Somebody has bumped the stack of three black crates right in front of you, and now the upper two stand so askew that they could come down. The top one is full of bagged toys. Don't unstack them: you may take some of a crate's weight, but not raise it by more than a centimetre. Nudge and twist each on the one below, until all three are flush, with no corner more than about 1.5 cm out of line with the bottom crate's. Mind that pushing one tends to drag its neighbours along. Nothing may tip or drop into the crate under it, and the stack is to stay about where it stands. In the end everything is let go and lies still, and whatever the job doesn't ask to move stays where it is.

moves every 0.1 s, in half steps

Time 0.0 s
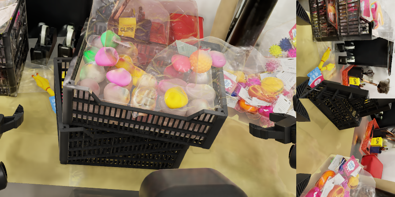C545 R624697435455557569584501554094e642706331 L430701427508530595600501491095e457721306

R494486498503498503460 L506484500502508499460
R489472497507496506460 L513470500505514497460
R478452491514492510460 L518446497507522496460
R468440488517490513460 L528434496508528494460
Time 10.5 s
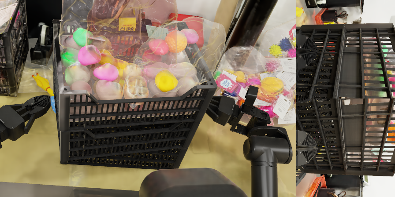C545 R566692447407500536536500593000e620713342 L463691425565499576576501435000e452720303

R486538492 L510542507498498501500
R487530494 L511534505
R485514495 L513516504e493500489
R479502494 L517506505e490498491
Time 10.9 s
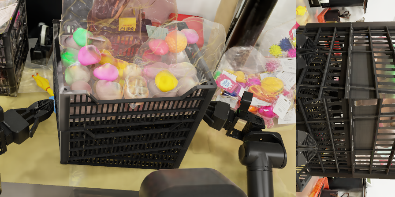C545 R564696446407500536536501593000e619715340 L465695426565500576576500435000e453721302

R483498495 L512506502
R488498492 L513504498
R488500490e511500491 L516504494
R487500488e513500491 L521504494
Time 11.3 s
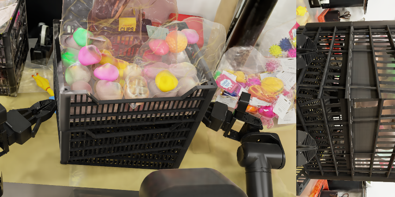C545 R562696445407500536536501593000e619715339 L466695426564500577577501436000e453721301

R486500485 L523504492
R485500487 L521504494e491498489
R482500484 L525504493e489498488
R478500483499494502500 L530504492
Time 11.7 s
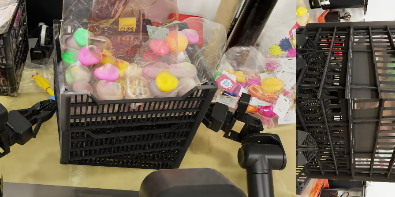C545 R562696445407501538538500593000e620716338 L466695426562500578578501438000e452720299

R476500482499494502500 L531504493499506498500
R476500482499494502500 L531504493499508498500
R476500482499492502500 L531504493499508498500
R476500482499492502500 L531504493499508498500
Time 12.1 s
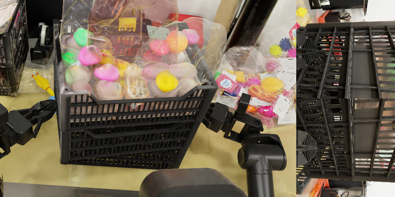C545 R562696445408501538538500592000e620716337 L466695426562500578578501438000e452721299

R476500484499492502500 L530504492499508498500
R476500484499492502500 L530504492499508498500
R476500482499492502500 L531504493499508498500
R476500482499492502500 L531504493499508498500
R476500484499492502500 L530504492499508498500
R478498483499492502500 L533500493499508498500
R478496483499494502500 L537498495499508498500
R484494485 L541494502501510498500
R489492488499496502500 L545492509501512498500
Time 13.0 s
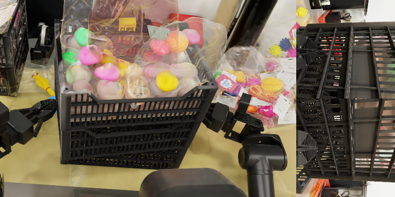C545 R563696445408501539539500592000e621716337 L467695427562501579579501438000e452720299

R493492489499498502500 L547492516501516498500
R494492492501500502500 L548492521501518498500
R492492491501502502500 L549492525502518499500
R492492491501502502500 L546492528502518499500
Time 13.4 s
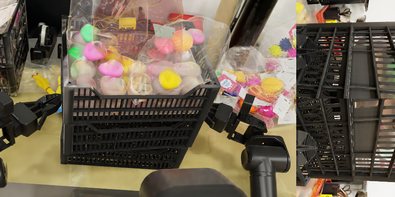C545 R567696446410502544544501590000e621716336 L470695433566501575575500434000e451718307

R489492488501502502500 L543492530502518501500e489478545
R485492489501504504500 L541492529500520500500e488476547
R481492488501504504500e501506482 L536492527501520498500
R477492485501502502500e505504485 L534492525502518499500
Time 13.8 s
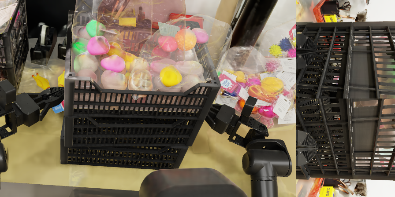C545 R569696447414501551551501586000e622717333 L471695440572501569569500428000e449714316

R474492482 L531492514502514499500
R472492481501496502500 L531494509502512499500
R472492483501498502500 L531494509502512499500
R472492483 L530494511501512498500
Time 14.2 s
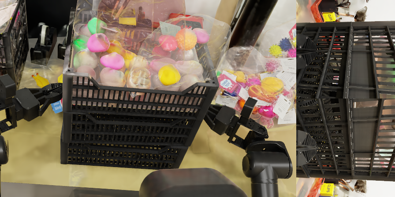C545 R569696447416502554554500584000e622718331 L471695443575501566566500425000e448711321

R472492483501496502500 L530494505500512500500
R472492483 L530494503502510501500
R472492481501496504500 L530494503502512499500
R472492481e505502491 L532494504502512499500
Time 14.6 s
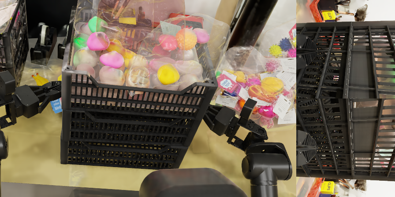C545 R569696447417502556556501583000e622718330 L471695445577501564564500423000e448709324

R472492483501494502500e508500494 L530494503502510499500
R472492483501494502500 L531494501502510499500
R470492483501494502500 L529494500500508500500
R470492483501494502500 L530494499500508500500
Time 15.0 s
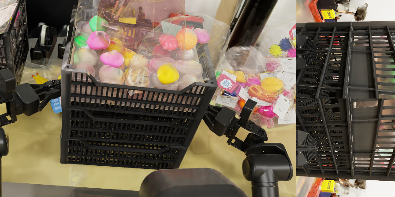C545 R569696447418502558558500582000e623718329 L472695447577501563563500423000e448707326

R470492483501492504500 L530494497502508499500
R470492483501492504500 L529494494502508499500
R470492483501492504500 L529494494502508499500
R470492483501490502500 L529494494501508498500
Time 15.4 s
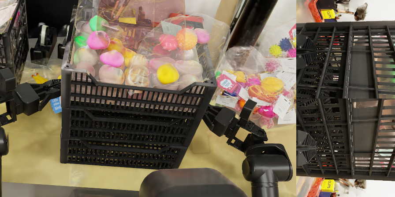C545 R569696447419502558558500581000e623718329 L472695447578501563563500422000e448707326

R470492483501490502500 L529494494501506498500
R470492483501490502500 L529494494502506501500
R470492483501492504500 L530494492502508501500
R470492483501492504500 L530494492502508499500
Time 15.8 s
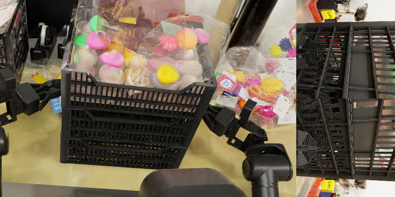C545 R569696447418502558558500582000e623718329 L472695447577501563563500423000e448707326

R470492483501492504500 L530494492502508499500
R481496488501490502500 L520496496502508499500
R490498493501490502500 L511498497502508499500
R503502497499492502500 L500500500
R515506500 L487502500
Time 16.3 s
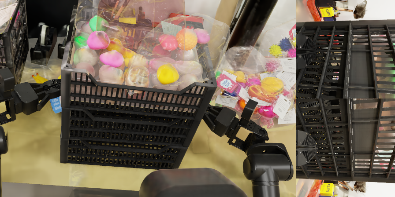C545 R570696446416501554554501584000e624718329 L471695447580500560560501420000e447706327

R537502496499500502528 L467500490500500500528
R551496490501502502528 L449496481498498501528
R558492474500502500540 L441492466498500501540
R554490466500500500540 L449492460500500500540
